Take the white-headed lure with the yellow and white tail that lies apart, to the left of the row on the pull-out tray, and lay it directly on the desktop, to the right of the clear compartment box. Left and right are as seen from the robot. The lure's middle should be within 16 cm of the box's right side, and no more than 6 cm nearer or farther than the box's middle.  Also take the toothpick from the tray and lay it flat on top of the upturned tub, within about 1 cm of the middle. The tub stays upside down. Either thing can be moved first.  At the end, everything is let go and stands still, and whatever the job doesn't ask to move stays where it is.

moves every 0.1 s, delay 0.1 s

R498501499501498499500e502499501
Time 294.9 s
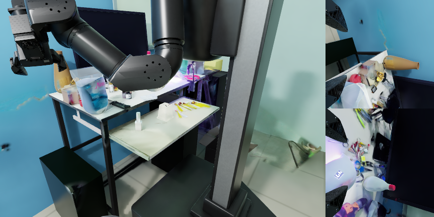C524 R511537566425558532539499592092e596528483 L387538416461558572588499548092e489527367

R494505494502494498500e507497503
R488513487504488496500e514494505
R484521479505483493500e521491508
R482529469505478492500e525488512
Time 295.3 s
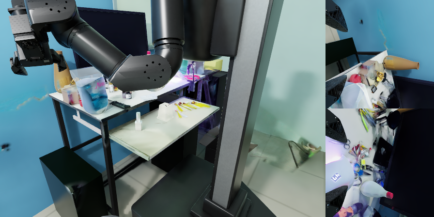C524 R507539563424560526527493596092e600526484 L387538416461558572588499548092e489527367

R482536457504474492500e528485514
R488544447503471491500e530482515
R495548437502469491500e530479517
R504551429499469492500e529477518
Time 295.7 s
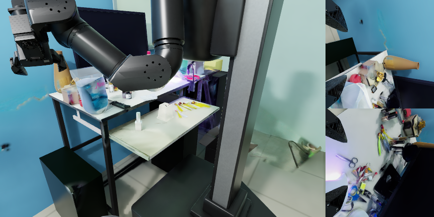C524 R500553545426567501487484598092e611520490 L387538416461558572588499548092e489527367

R515550423497469493500e527476518
R526547424495471493500e524476517
R533541427493474494500e520477517
R536533434493478495500e516479515
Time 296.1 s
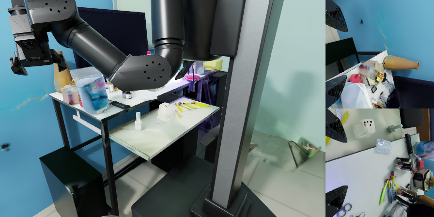C524 R505571514438572468445490583092e621511497 L387538416461558572588499548092e489527367

R536525445494482496500e513482513
R530517458494486497500e509486510
R519510475496492497500e505492506
R508504490499497499500e502497502
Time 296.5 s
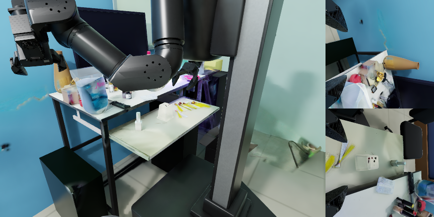C524 R517580494452571449426499568092e626504502 L387538416461558572588499548092e489527367

R502501497
hold
hold
hold
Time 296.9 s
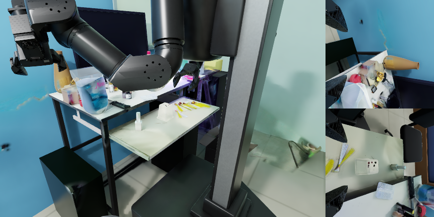C524 R518580492453571447425500566092e626504503 L387538416461558572588499548092e489527367

R500507500501496499483
R499514500502491499483
R498514500504486500473
R498514500505483500480
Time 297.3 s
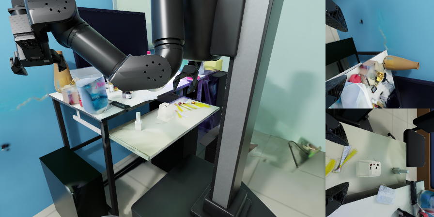C524 R519584492458572445420499559077e623505506 L387538416461558572588499548092e489527367

R497513500506482500475
R497513501506482500483
R497512500505482500475
R497513501505482499482
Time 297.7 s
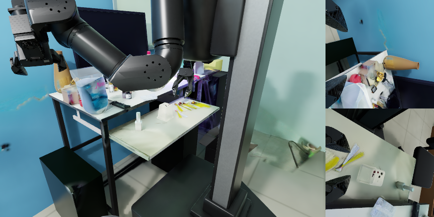C524 R519590491474577442407495536049e615509514 L387538416461558572588499548092e489527367

R496513501505482499475
R495513500505482500482
R496513500506482500489
R496512500506482500500
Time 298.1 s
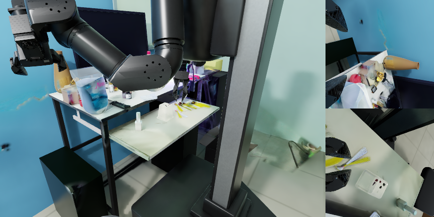C524 R518595492490582443401495509023e604514520 L387538416461558572588499548092e489527367

R496512500505482500500
R496513501505482500500
R496513500505482500500
R496512500505482499500
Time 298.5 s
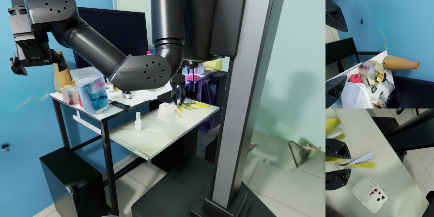C524 R518601492505586449402496482021e594518522 L387538416461558572588499548092e489527367

R497512500505482499500
R496512500505482500500
R498513499504485500500
R498511499503489500500e482499507
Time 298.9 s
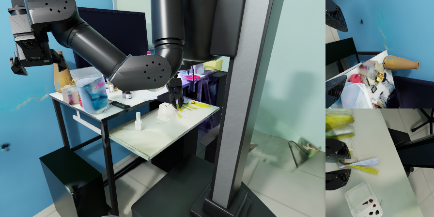C524 R517606492518589459410499457021e583520524 L387538416461558572588499548092e489527367

R500509500503492499500e486498507
R499505501502495500500
R499504499
R499505499
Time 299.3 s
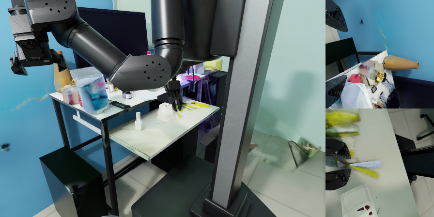C524 R517610492522590464414500449021e578520525 L387538416461558572588499548092e489527367

R500506499
R500505499
R500507499
R500507499e496498503
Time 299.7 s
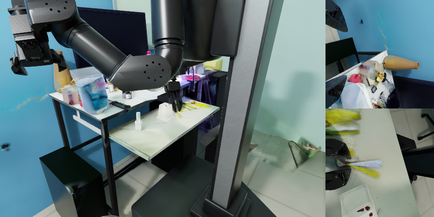C524 R517611492522590464415500448020e578520525 L387538416461558572588499548092e489527367

R500500500
R500500500
hold
hold
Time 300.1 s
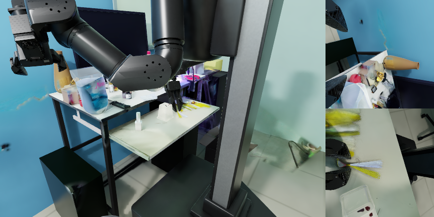C524 R517610492522591464414500448020e578520525 L387538416461558572588499548092e489527367

hold
R498501499
R498502498
R498501499500499500479
R499500500500499501479
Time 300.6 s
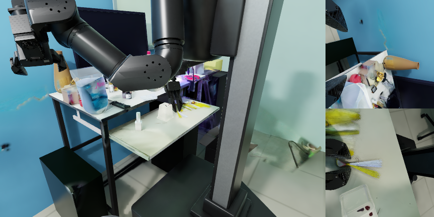C524 R517611491522590464414500448017e578521525 L387538416461558572588499548092e489527367

R500500500500500500487
hold
hold
hold
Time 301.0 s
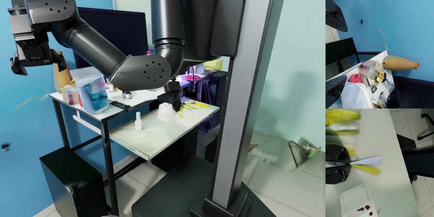C524 R517611492522591464415500448004e578520525 L387538416461558572588499548092e489527367

R500489502
R500479503
R499472505500507501496
R500469505500513501496e525486513
R501469505500516501496e528483514
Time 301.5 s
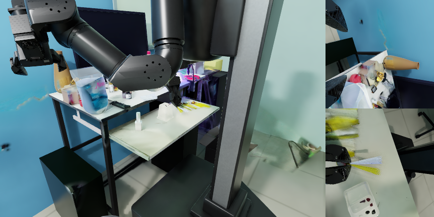C524 R517602493520590462411500454004e582518527 L387538416461558572588499548092e489527367

R501469505500517501496
R501469503499518500496
R500469504500518501496
R496471508500517501496
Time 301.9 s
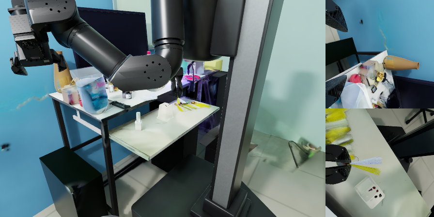C524 R517589495509590458402501479004e593512530 L387538416461558572588499548092e489527367

R494473511500517501496e516484508
R486482517500518501496e509489507
R482490521500518500496
R479496523500519500496
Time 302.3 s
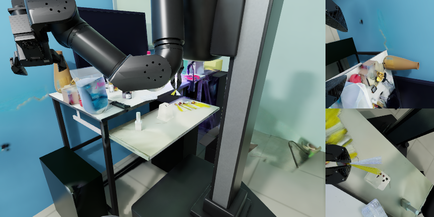C524 R513581501498590458400500506004e599508532 L387538416461558572588499548092e489527367

R477498522500518501496
R478499522500518501496
R478499522500518501496
R480499521500515500496
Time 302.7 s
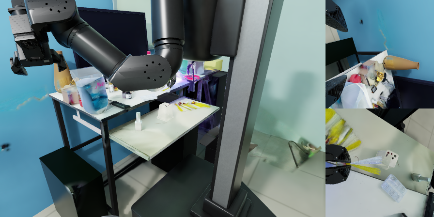C524 R504580510486591460405500532004e598510530 L387538416461558572588499548092e489527367

R482499518500511500496
R484499516500508501496
R491499509500504501496
R494503506
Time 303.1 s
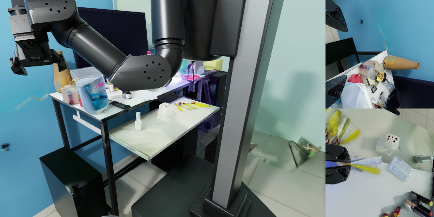C524 R498580516481590462411500546004e595512529 L387538416461558572588499548092e489527367

R494506506
R494507506
R495505504
R497503502
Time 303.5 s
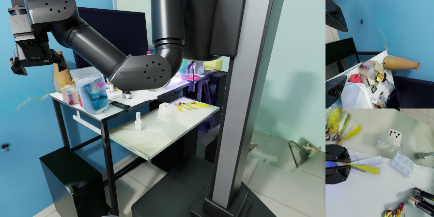C524 R496582519480590462411500546004e593513529 L387538416461558572588499548092e489527367

R498504501
R499505500
R499506499
R499506499
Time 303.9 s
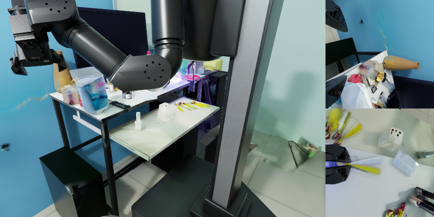C524 R496584519480590462411500546004e592514529 L387538416461558572588499548092e489527367

R499504500
hold
hold
hold
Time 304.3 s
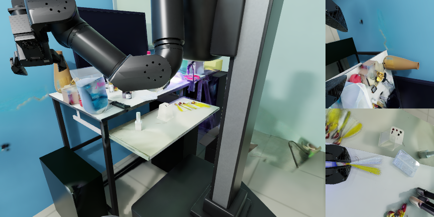C524 R496585519480590462411500546004e592514529 L387538416461558572588499548092e489527367

hold
R500500500500500500520
R500500500500500500520
R500500500500500500516
R500500500500500500506
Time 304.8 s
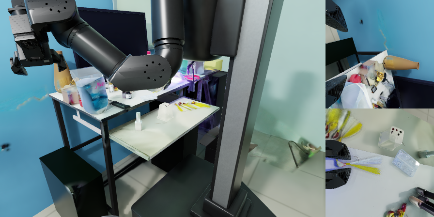C524 R496585519480590462411500546019e592514529 L387538416461558572588499548092e489527367

hold
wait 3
R500488500
R501476501
R504467511500500500513
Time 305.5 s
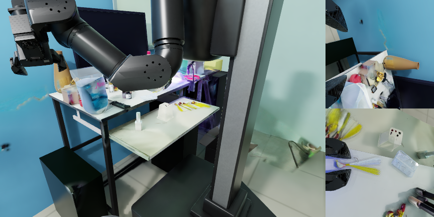C524 R496583519480590462411500546023e593513529 L387538416461558572588499548092e489527367

R508465519500500500513
R509469524501500501518
R509473522501500501512
R509479518501500500513
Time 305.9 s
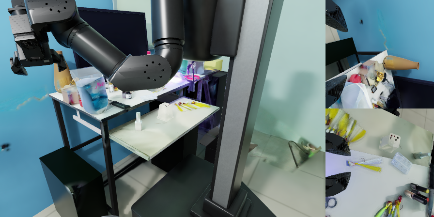C524 R499570526480590462411500546039e595508534 L387538416461558572588499548092e489527367

R507482515501500500508e507483512
R504490508500500500505e505487509
R501496504
hold
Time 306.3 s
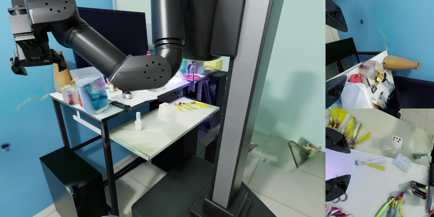C524 R501564531480590462411500546049e598503537 L387538416461558572588499548092e489527367

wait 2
L501501499499500500500e501499498
L505505496496502501500e506496491
L510510492492504503500e511492481
L515515488489506504500e517487473
L521519487486509504500e519482467
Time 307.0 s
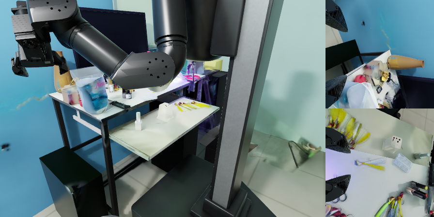C524 R501564531480590462411500546049e598503537 L389540413462562569589505545092e492524362

L527521488484512504500e521476462
L534521492485514503500e522469459
L540522495486516502500e521463458
L545522498487518502500e519458460
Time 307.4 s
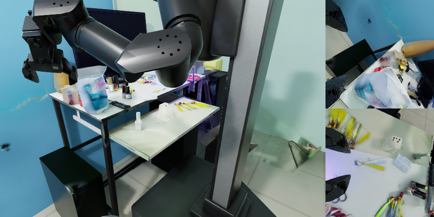C524 R501564531480590462411500546049e598503537 L400548410468573561595519527092e500514347

L551521503489519501500e516454462
L557520507492519499500e512451466
L561517510495518497500e508451471
L562514510497517495500e504453476
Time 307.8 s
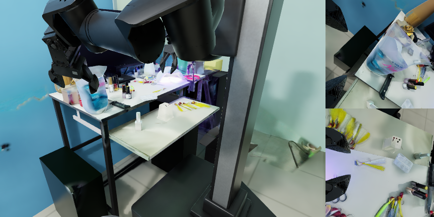C524 R501564531480590462411500546049e598503537 L420555412482580558597523499092e506496332

L560511511499515494500e500457481
L555508510500512494500e497462485
L548504508501510494500e497468489
L537502506501508495500e496477493
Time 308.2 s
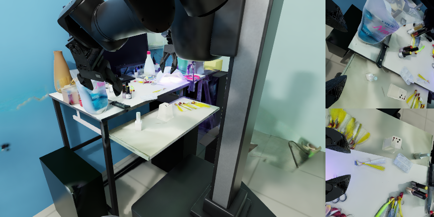C524 R501564531480590462411500546049e598503537 L443558417499580559596516479092e506480325

L522501503500504497500e497486496
L510500501e499494498
L503500501
hold
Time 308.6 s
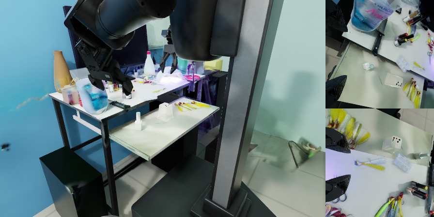C524 R501564531480590462411500546049e598503537 L450559418505580560596513474092e506474323

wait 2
L502501502501501499500e499502500
L505505507e498508502
L510510513501502497500e496516504
L516514521502505496500e493523506
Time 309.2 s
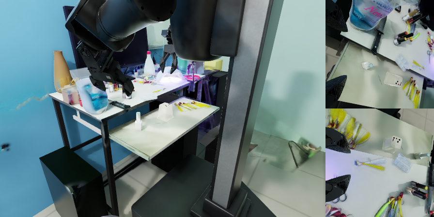C524 R501564530480590462411500546049e598503537 L452560419507580560596512473092e505477324

L519517527503506496500e490529508
L525519533503507494500e488532511
L530519537503510494500e485535514
L532518539503512495500e482536516
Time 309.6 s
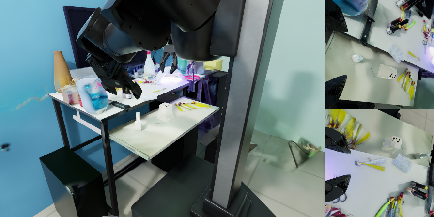C524 R501564530480590462411500546049e598503537 L461567430518577561593506464092e501488328

L534518538501513496500e480535519
L536517537500514497500e478533520
L536515535500515497500e476530521
L534514529499516498500e476526522
